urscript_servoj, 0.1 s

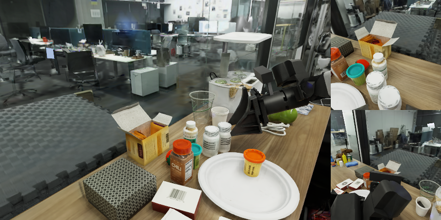R joints -30 128 98 -7 -55 -29, 542 -168 77, 81 48 -34, 50 -87 -5, 65. Camera 341 381 374, 59 -71 -39, -77 -63 -1
servoj([-0.5287, 2.2418, 1.7162, -0.1194, -0.9666, -0.5026])
rq_move(32)

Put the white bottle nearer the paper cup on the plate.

servoj([-0.4976, 2.2729, 1.7307, -0.0254, -0.9299, -0.4534])
